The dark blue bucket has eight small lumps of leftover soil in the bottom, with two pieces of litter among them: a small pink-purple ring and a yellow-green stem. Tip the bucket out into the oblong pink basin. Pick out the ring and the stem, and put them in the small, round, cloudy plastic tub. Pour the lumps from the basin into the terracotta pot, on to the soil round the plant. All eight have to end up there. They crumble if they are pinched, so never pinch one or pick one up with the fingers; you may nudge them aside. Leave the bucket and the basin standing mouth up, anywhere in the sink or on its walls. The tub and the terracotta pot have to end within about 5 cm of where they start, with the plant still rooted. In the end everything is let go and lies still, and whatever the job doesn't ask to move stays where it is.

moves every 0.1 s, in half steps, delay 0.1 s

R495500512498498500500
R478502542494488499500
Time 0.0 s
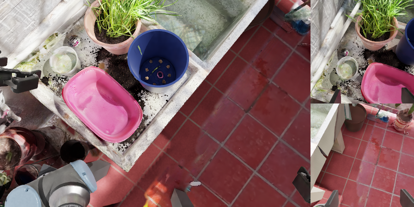C581 R596642232519587545593498464087 L424642296518588545593500463088

R447506587488476497500
R408514642480460496500
R361528692473444493500
R378526663476454494500
R337542689473444491500
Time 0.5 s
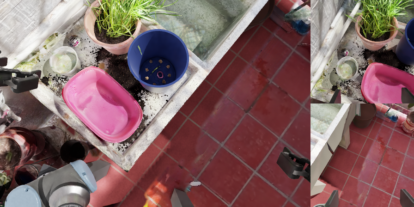C581 R587643247514590540597495478087 L424642296518588545593500463088

R291564707467434489500
R323556668473446491500
R271582683469436489500
R325566632477452492500
R271594643473442489500
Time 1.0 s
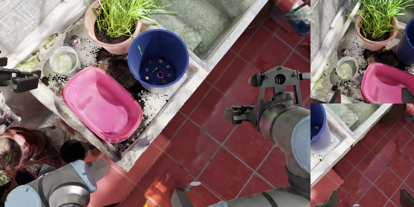C581 R560652275508595529599489509087 L424642296518588545593500463088

R321574603481456492500
R268604612475446490500
R319582581483458492500
R273610583477450490500
R326586558483462492500
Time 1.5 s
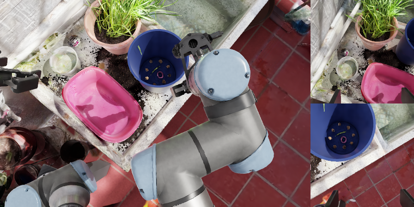C581 R527666294506598519592487538087 L424642296518588545593500463088

R292608554481456490500
R279620545481452488500
R322598533485462491500
R331596522485464491500
R370576514489472493500
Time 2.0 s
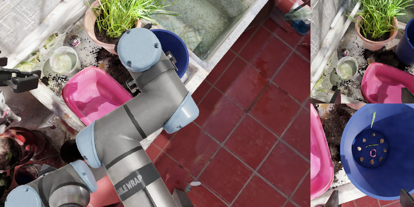C581 R500680301508599511581487557087 L424642296518588545593500463088

R409554507492482495500
R442534502494488497500
R468518501498494498500
R484508500
R492504501
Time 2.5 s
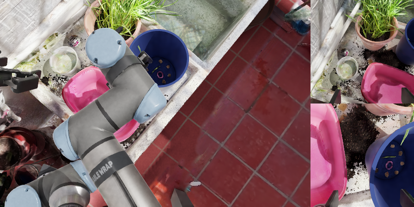C581 R487688302509599508575488565087 L424642296518588545593500463088

R496502502
hold
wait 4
R503504506
R507510515
R509520515498500500487
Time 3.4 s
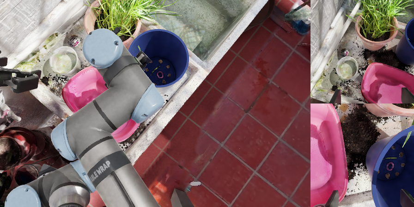C581 R486689302510599508575487565087 L424642296518588545593500463088

R511526515498500500487
R509532511498500500474
R507536509500500502475
R508540505500500500472
R508544503500500500474
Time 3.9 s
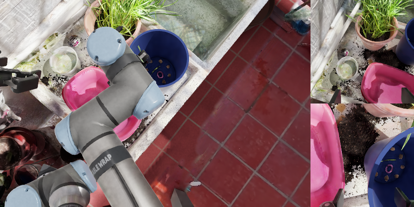C581 R487692304510599508575487565069 L424642296518588545593500463088

R508544503500500500473
R508544503500500500474
R506536501498500500482
R506530501498500500484
R504520500498500500462
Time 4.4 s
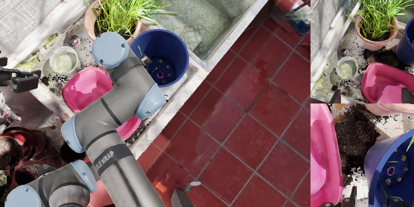C581 R488698305509599509575487565037 L424642296518588545593500463088

R504512498498500500464
R502506498500500500467
R502504498500500500468
R502500498500500500483
R502496498500500500489
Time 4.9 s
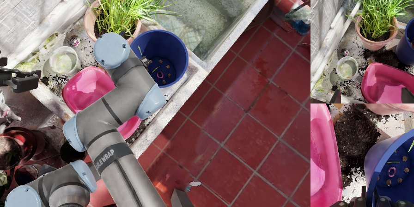C581 R488699305509599508575487565011 L424642296518588545593500463088

R504486496500500500489
R504474496500500500489
R507464495
R506454497
R506452497
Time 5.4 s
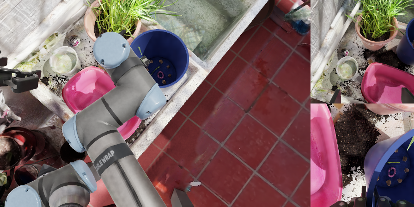C581 R488697305510599508575487565011 L424642296518588545593500463088

R507450495
R509450495
R509450495
R509450493
R511450493
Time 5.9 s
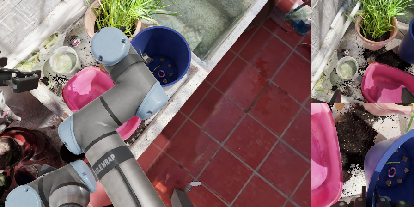C581 R489691304509599508575487565011 L424642296518588545593500463088

R511450493
R511450493
R509460495
R506472497
R504482498
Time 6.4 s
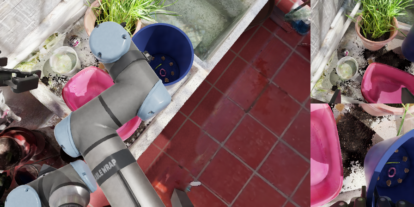C581 R490684303509599508575487565011 L424642296518588545593500463088

R504488498
R502492498
R502494500
hold
hold
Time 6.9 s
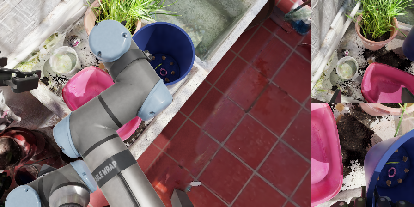C581 R490682303509599508575487565011 L424642296518588545593500463088

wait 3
R526488502498510502490
R592450505495538510490
R679398501492574517490
R763346485491608527490
R729366484492594523490
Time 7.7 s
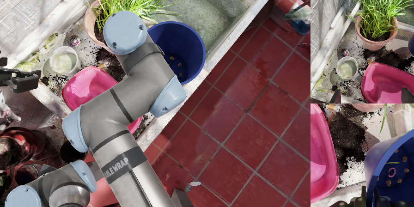C581 R500677304507600506583491555011 L424642296518588545593500463088

R753348460491606527490
R682390463494578520490
R686384448494582522490
R656400449494570518490
R614426459497552514490
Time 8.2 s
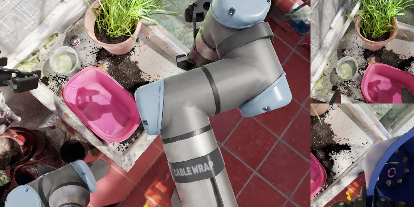C581 R537655298495600501600505505011 L424642296518588545593500463088

R573452471497534508490
R540474484498518504490
R519488492500508502490
R508494497
R502498498
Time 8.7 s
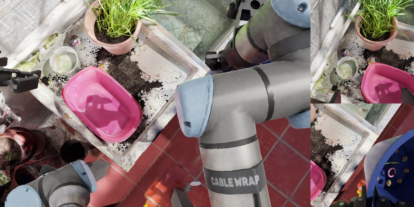C581 R546649295492600501599508491011 L424642296518588545593500463088

hold
hold
hold
hold
hold
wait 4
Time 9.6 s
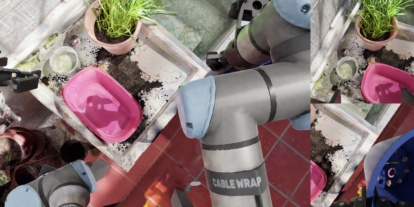C581 R546649295492600501599508490011 L424642296518588545593500463088

L502504500
L510516501492500499500
L524536500484502500500
L540562502474504501500
L558588500465504505500
L579610496457506510500
L597632489450508517500
L615652479447510525500
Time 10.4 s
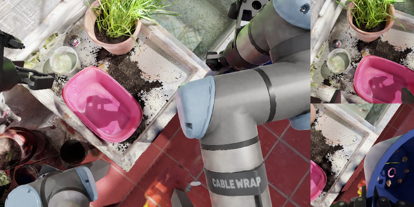C581 R546649295492600501599508490011 L431652296517593532592496462088

L630666466446512535500
L639674453451514546500
L647680438458516556500
L650680424468518565500
L651676412477522570500
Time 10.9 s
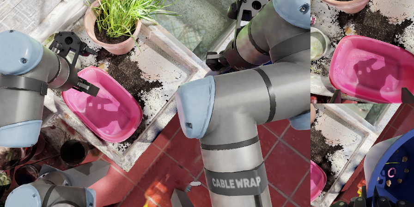C581 R546649295492600501599508490011 L450677291500600505590502457088

L646668402489526571500
L639658395501530570500
L629646392512532567500
L615630392518532562500
L602614397523532552500
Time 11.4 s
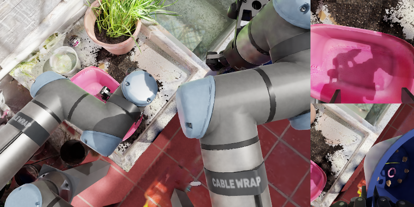C581 R546649295492600501599508490011 L473704275461592503576533444088

L585596408524530544500
L568576422523526534500
L548554442518520524500
L530536463513514515500
L516520477507508509500
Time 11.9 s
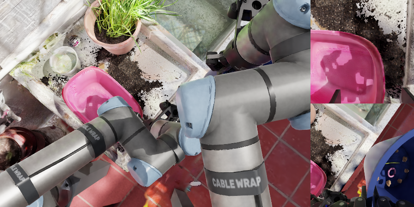C581 R546649295492600501599508490011 L484715264446583517560552440088

L509512489504504504500
L505506494
L502504498
hold
hold
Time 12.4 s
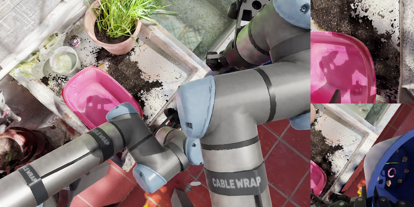C581 R546649295492600501599508490011 L485717262444581521557555439088

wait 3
R500496500501510508490 L492508501500500500489
R498492500501518514490 L485518505500500500489
R498490500504524522490 L477526506500500500478
R498488500503530526490 L473532507500500500478
R496486500507532529490 L471536507500500500471
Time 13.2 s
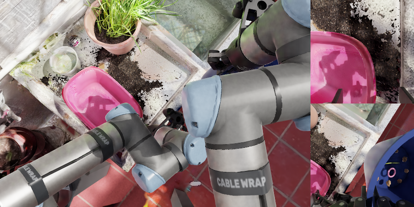C581 R546648295487599502598513484011 L484719262445581521557555439079

R496486500507532529490 L469536509500500500477
R494486499509532529490 L469538509500500500471
R494486499509532529490 L469538509500500500477
R492486499511532529490 L473532507500500500479
R490486499511530529490 L479524506500500500485
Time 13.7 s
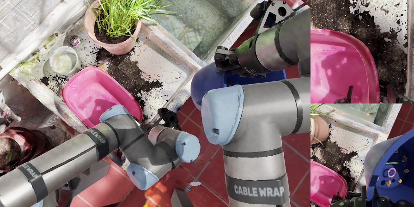C581 R545646295472595511590530468011 L480725264445581521557555440048

R490488499513530529490 L486516503500500500460
R488488499513530527490 L492508501500500500460
R486488499515528528490 L494504501500500500460
R484488498515528528490 L496500502498500500462
R482488498517528528490 L498496502498500500470
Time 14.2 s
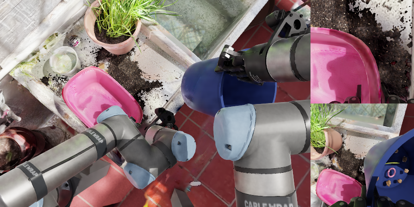C581 R543645295462590521580544458011 L478727264445581521557555440025

R482490498517528528490 L498494500500500500481
R480490498518526526490 L500482498503500494481
R478490498518526526490 L504470496505500490481
R476490498520526524490 L506462497509500487490
R474490498520524524490 L509456495512500483490
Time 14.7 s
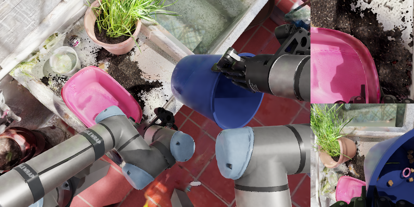C581 R540643296454582535566558452011 L478725264446581522558555440019

R472490497522524524490 L509454493512504481490
R468490497522524524490 L509454489512510481490
R466490497522522524490 L512458483508526483490
R466490497522522522490 L514464475506540484490
R464490497524522522490 L515468471503554486490
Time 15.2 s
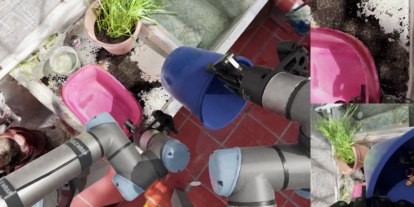C581 R537642296450571550552571452011 L479719263455584528560553440019

R464492497524520520490 L517470467503562488490
R464492497524520520490 L517472466503566488490
R464492497524520520490 L517472466503568488490
R464492497526518521490 L517472467503568490490
R462492494526518521490 L517474467503568490490
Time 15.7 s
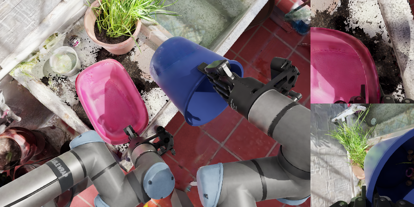C581 R531640296449557565537582457011 L482714258473587542540550423019

R462492494526518519490 L514476475503568492490
R462492494526516519490 L512480483503568494490
R472494495521512514490 L509486491502552498490
R474494496521512514490 L506488497502552498490
R474494496519510512490 L506488499500552500490
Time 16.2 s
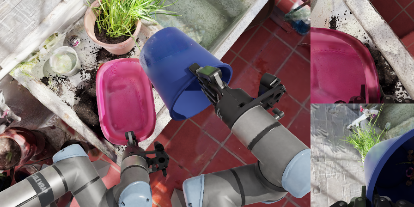C581 R526639295451544575527590465011 L484711255490587549517550415019

R478494496517508510490 L504490500500544500490
R478496498517508512490 L506490501500546500490
R478496498519508512490 L506490501500546500490
R480498498517508510490 L506492501500542500490
R482498498517508510490 L506490501500544500490
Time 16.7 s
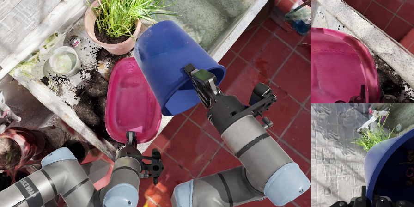C581 R523638295452534581520594472011 L484710255502587550495550413019

R482498498517508510490 L506490501500544500490
R484498498517508510490 L506490501500544498490
R484498498519506510490 L506490501500546498490
R484498496519506510490 L506490501500546498490
R486498497519506510490 L506490499500546500490
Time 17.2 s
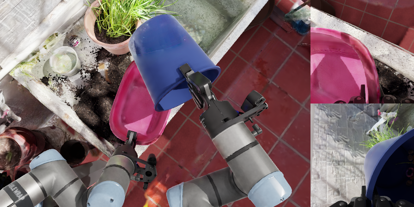C581 R520638295454523586514597482011 L485709255515587547474550417019

R488498497517506510490 L504490498500546500490
R490498499517504510490 L504490498502544500490
R490498499517504508490 L504490500502542500490
R492498499513502507490 L504492500502534498490
R494498497512502505490 L504492500500528498490
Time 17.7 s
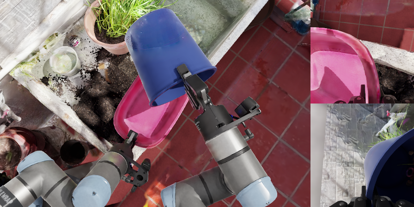C581 R519637295455513589509599490011 L486708255524587543457550425019

R496500498510502505490 L502492500500522498490
R496500498508502503490 L502490500500520500490
R498500500508500503490 L500492498500518500490
R498500500506500503490 L500490498500516500490
R498500500506500503490 L500490498500516500490
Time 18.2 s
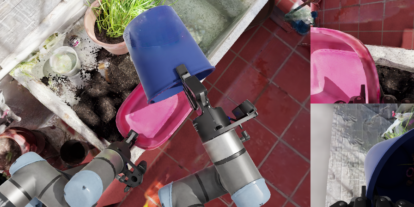C581 R518637295456507590507600495011 L486706255530587540448550431019

R498500500506500503490 L500492498500516500490
R498500498506500503490 L500492498500516500490
R498500500506500503490 L502492498500516500490
L502494500500512500490
L500496500500508500490
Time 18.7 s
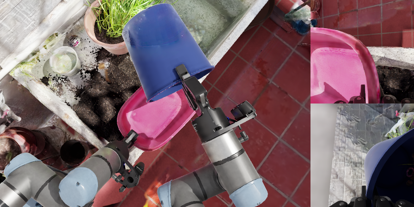C581 R518637295456504590505600498011 L486705255533587538443550435019

hold
hold
hold
hold
hold
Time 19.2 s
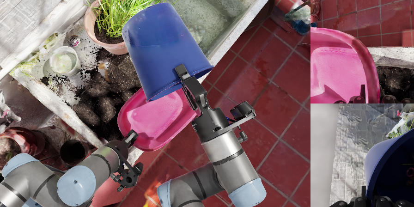C581 R518637295456503590505600499011 L486705255534587537441550437019

hold
hold
hold
hold
R501508494508500505490
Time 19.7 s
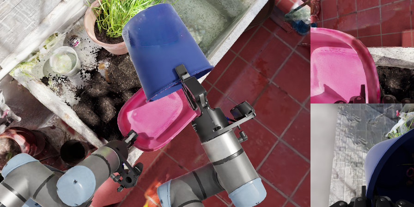C581 R518637295456503590505600499011 L486705255534587537441550437019

R503518490513500507490
R503530486519500510490
R504538482523500510490
R504542480525500512490
R506542480527500513490
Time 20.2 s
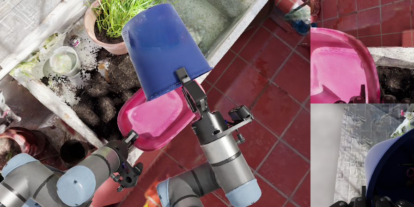C581 R518639293456495590501600506011 L486705255534587537441550437019

R506544478527502513490
R506544478527502513490
R508542477525500512490
R508542475525500512490
R511538471523500510490
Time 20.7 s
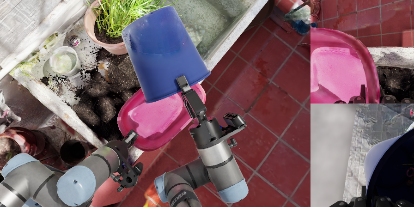C581 R519645290457479588495598520011 L486705255534587537441550437019

R513536469521500510490
R511534465519500510490
R509532465517500510490
R504528462515500508490
R496524459513500507490
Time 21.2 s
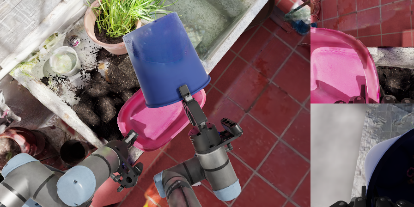C581 R521650286459467585489594531011 L486705255534587537441550437019

R490518459512500505490
R484516458510500505490
R482514458510500505490
R480512458510500505490
R478512460508500503490
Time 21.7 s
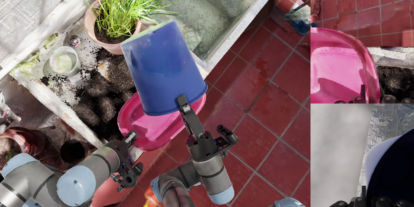C581 R519652280460461583486592537011 L486705255534587537441550437019

R478512460508500503490
R478510460508500503490
R480510462508500503490
R483510464508500505490
R487510469508500505490
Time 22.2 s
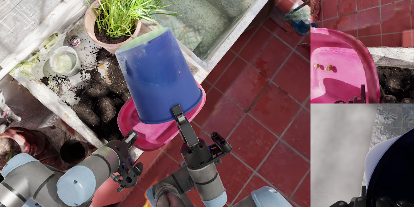C581 R516653274461456581485590541011 L486705255534587537441550437019

R490510475506500503490
R494510479506500503490
R504510484506500503490
R511510489508500503490
R520510498508500505490
